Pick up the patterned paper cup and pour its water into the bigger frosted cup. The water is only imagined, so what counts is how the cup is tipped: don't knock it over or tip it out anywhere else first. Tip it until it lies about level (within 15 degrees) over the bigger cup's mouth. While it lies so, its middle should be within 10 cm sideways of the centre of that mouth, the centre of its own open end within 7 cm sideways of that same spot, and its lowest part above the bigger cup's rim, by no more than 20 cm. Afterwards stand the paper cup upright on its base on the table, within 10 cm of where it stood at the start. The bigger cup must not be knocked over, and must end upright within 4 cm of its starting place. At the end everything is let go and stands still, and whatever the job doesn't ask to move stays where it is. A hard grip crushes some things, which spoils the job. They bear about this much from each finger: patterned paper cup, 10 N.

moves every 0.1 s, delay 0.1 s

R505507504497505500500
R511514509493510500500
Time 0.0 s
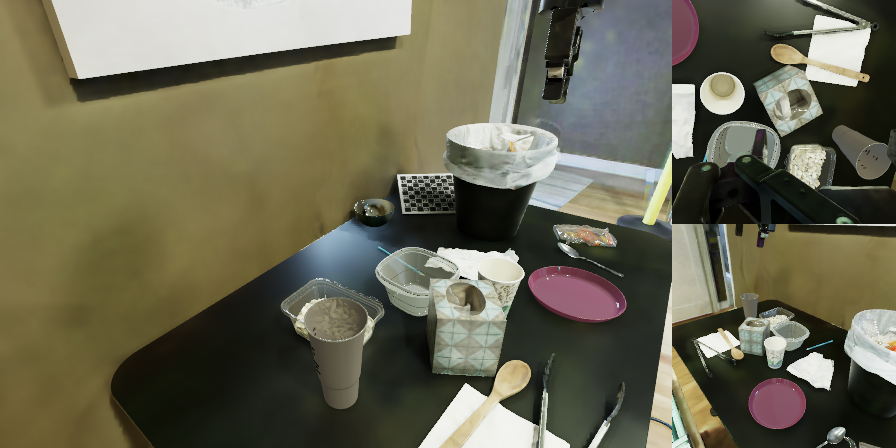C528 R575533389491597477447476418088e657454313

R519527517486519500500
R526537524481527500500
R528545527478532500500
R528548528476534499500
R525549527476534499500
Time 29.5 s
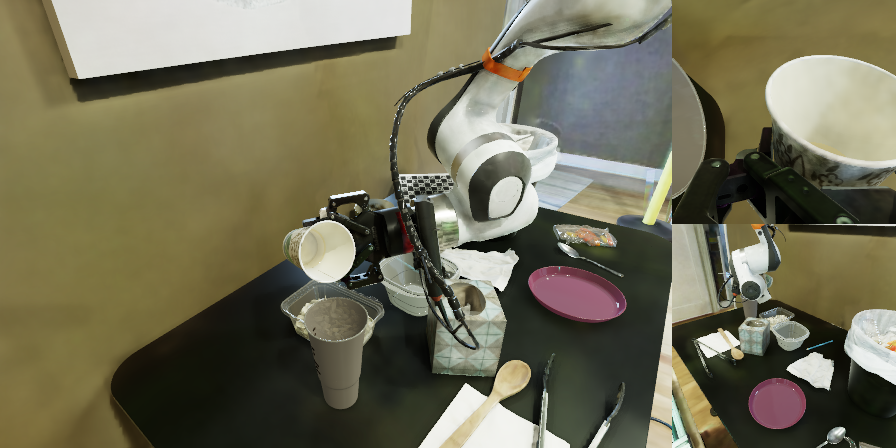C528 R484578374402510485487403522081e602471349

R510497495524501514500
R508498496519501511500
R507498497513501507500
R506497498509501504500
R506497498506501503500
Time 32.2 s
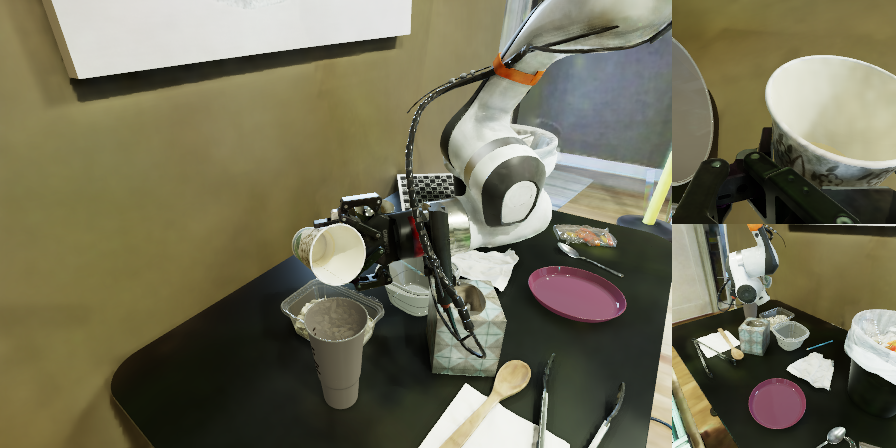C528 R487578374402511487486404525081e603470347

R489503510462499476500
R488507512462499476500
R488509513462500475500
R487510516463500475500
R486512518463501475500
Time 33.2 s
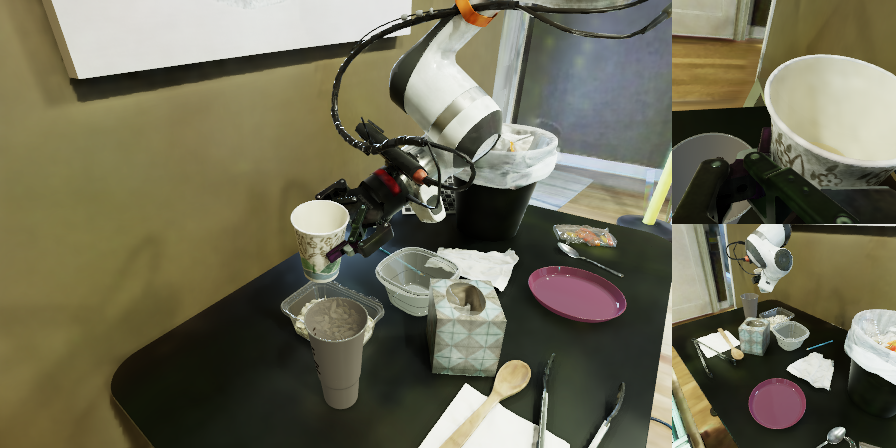C528 R487580381417540461450479584081e605470350

R567499535484506492500
R583494532490507495500
R594488527494507497500
R598482523497508499500
R600480520499508500500
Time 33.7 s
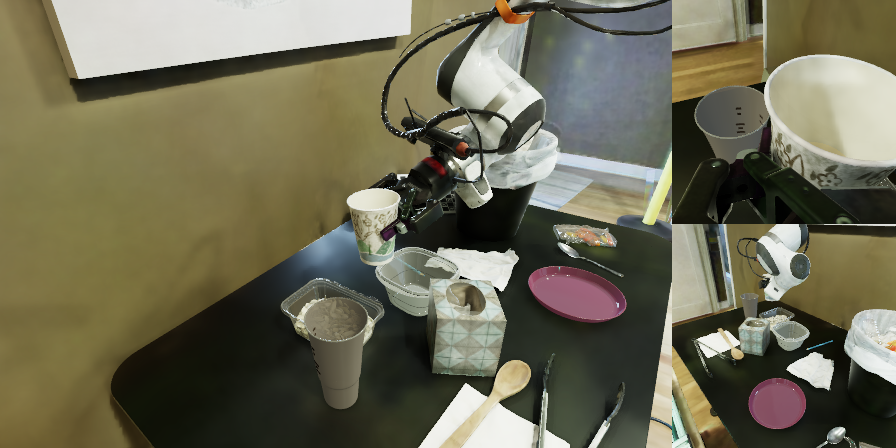C528 R516580397416541464459496591081e615466352

R600482518501509501500
R600485518502510501500
R598495518503513502500
R597504519504515502500
R583529515503510502500
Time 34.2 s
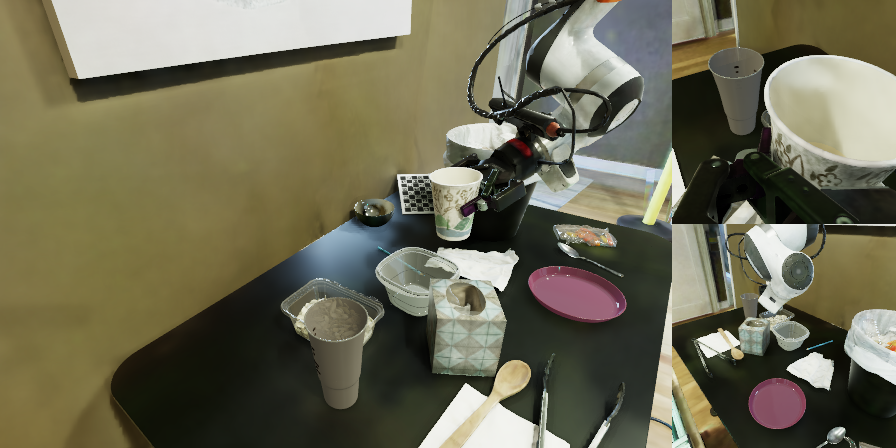C528 R549577407412542478473494596081e629460348

R570551512502505502500
R547575508
R529595506
R514602506499497500500
R504602509499497500500
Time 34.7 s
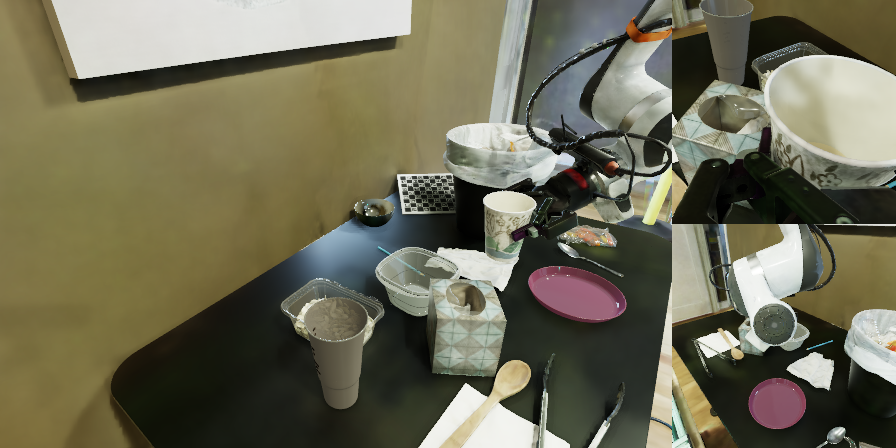C528 R572595409410541488482490598081e631464356

R499590510499497501500
R497577511499497501500
R496559511
R497545511
R497531510
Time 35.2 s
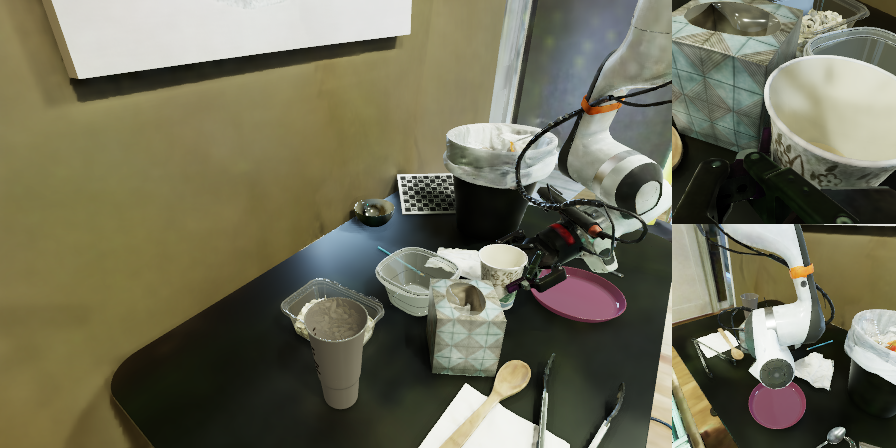C528 R573622409411543486480492598081e621481376

R498523509500500503500
R498515508500500503500
R498510507500500503500
R498508506
R498507505
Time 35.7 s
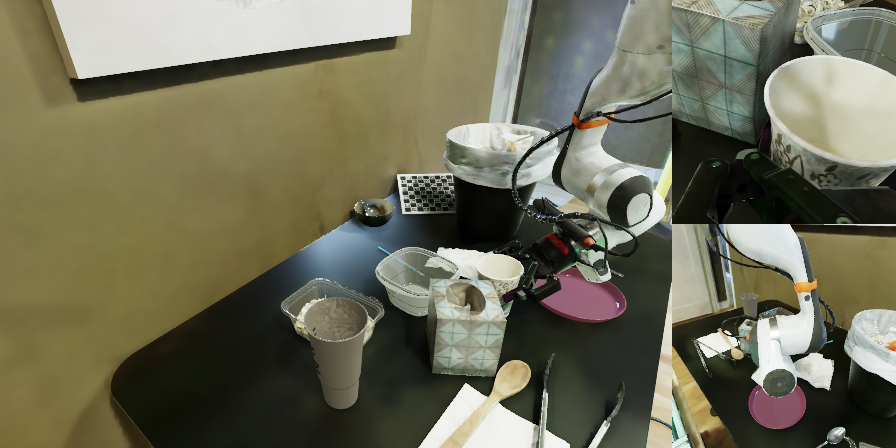C528 R573628410411543485480491598081e620487381

R498510505
R499513504
R500514502499500502508
R500512501499500501508
R499509501500500501505
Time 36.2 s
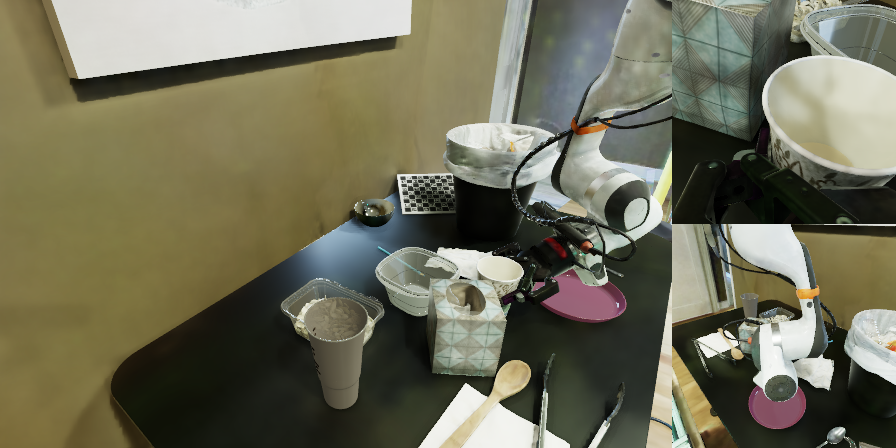C528 R572630411410541485480491598086e620489383

R499507501
R502505500
R506504499
R511504500
R515503501
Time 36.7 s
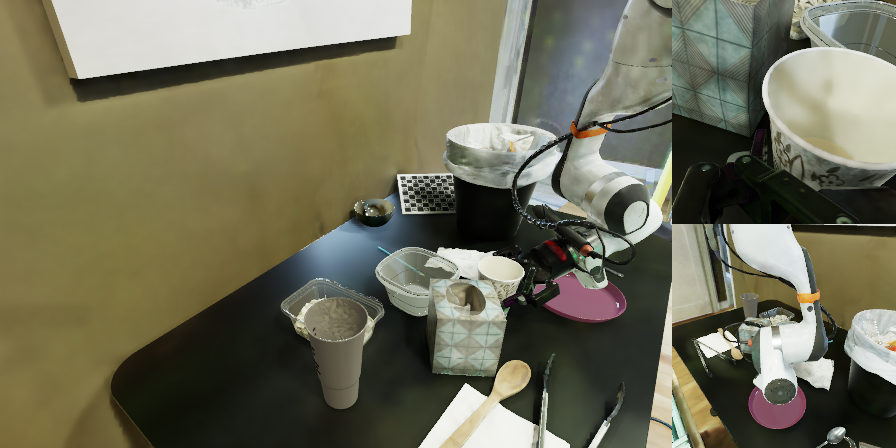C528 R573631411410541486481491598089e621490384

R523501502
R530499503
R538492504
R543486505
R544474505
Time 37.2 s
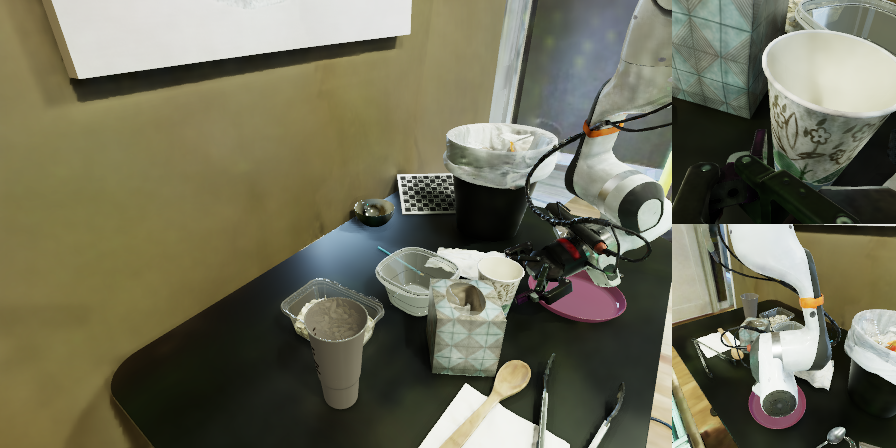C528 R581631413409540487482490598089e624490385

R543462506
R535453504
R527448501
R517455496497499498500
R510464493496499498500
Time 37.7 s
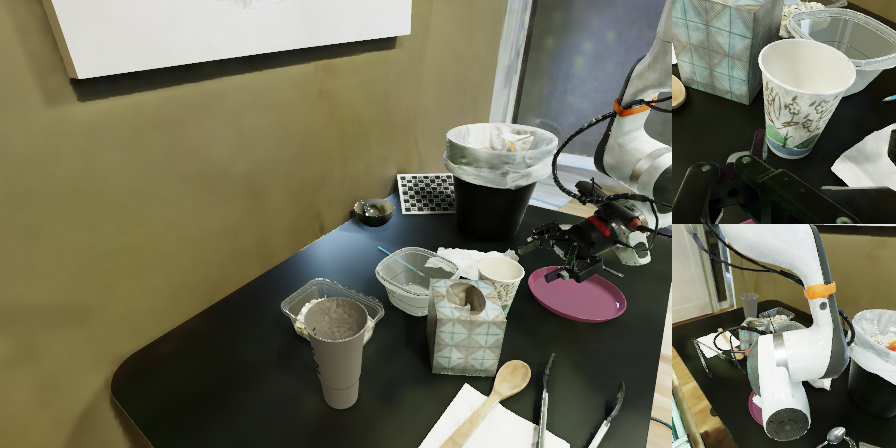C528 R595620418409540487481488597089e631485382

R505476490496499498500
R503486489496499498500
R503493489496499498500
R503496490496499498500
R503496491497499498500
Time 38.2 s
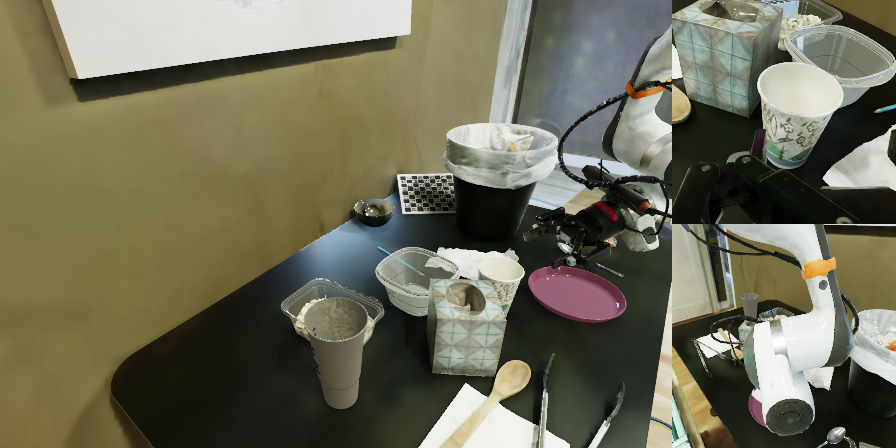C528 R596613418409539487481488597089e633479378

R503496494497500498500
R502496496
R501497498
hold
hold
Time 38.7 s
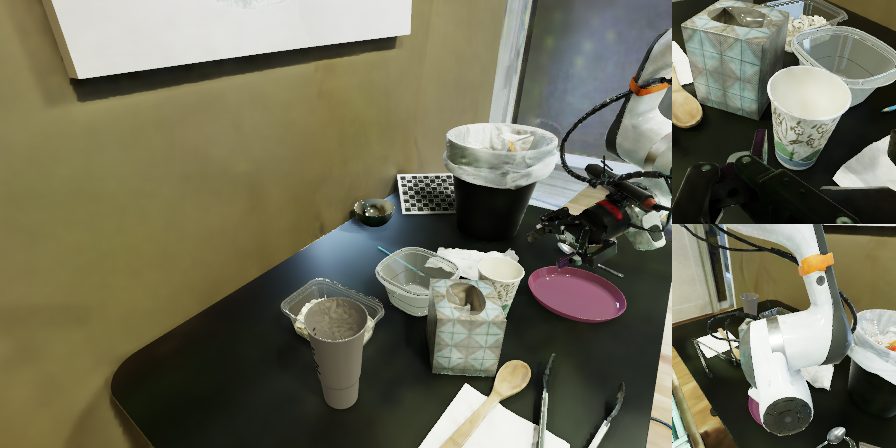C528 R597612416409540485480492598089e633478377

R499503500
R500504501
R500503501
R501502502
R500502502
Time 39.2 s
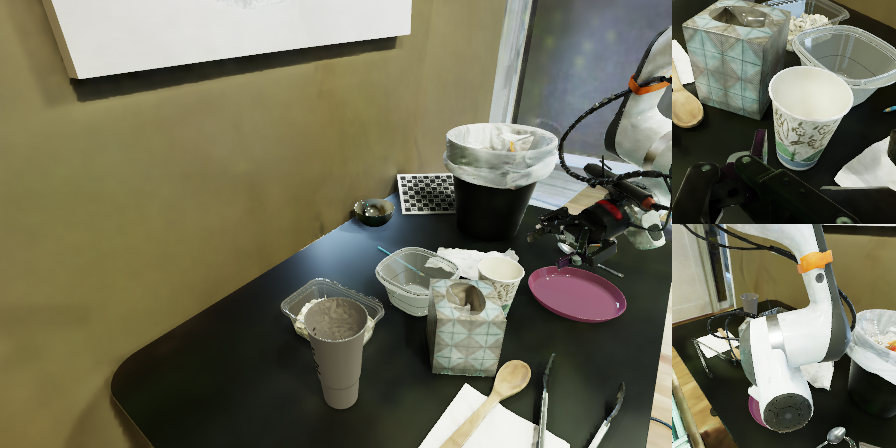C528 R597612415410541485480492598089e633477376

R500501501
hold
hold
hold
hold
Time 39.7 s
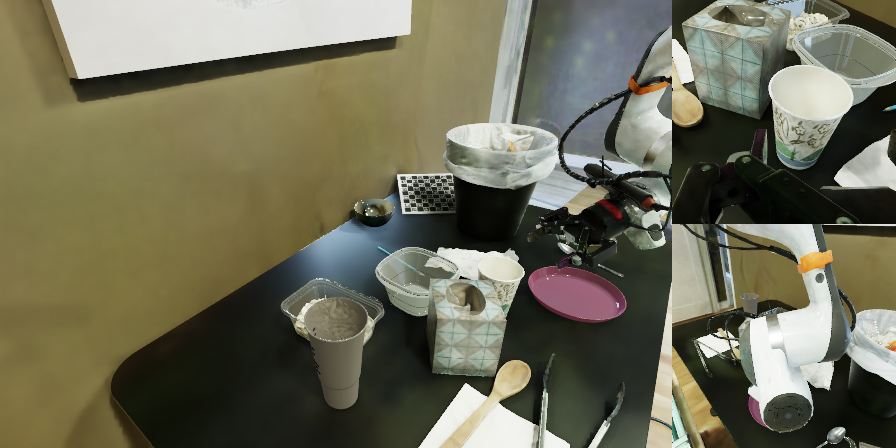C528 R597612415410541485480492598089e633477376

hold
hold
hold
hold
hold
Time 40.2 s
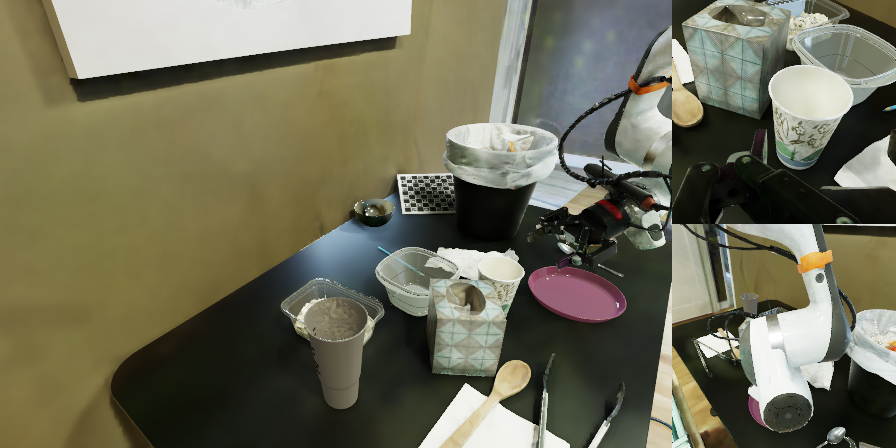C528 R597612415410541485480492598089e633477376

hold
hold
hold
hold
hold
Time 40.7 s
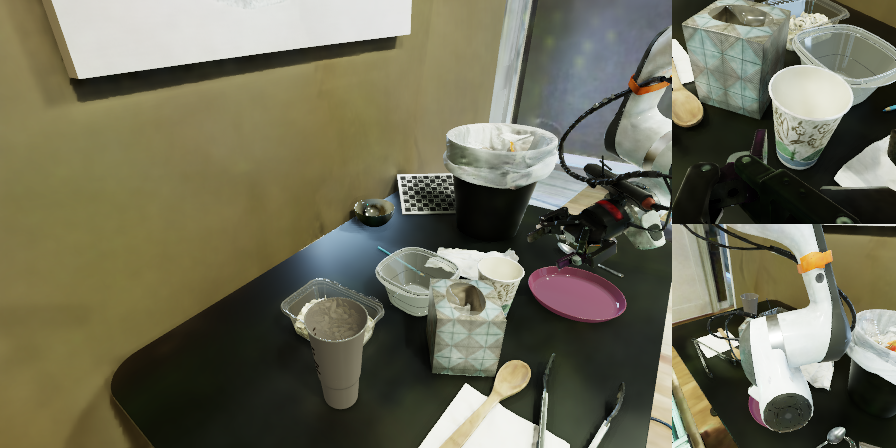C528 R597612415410541485480492598089e633477376

done
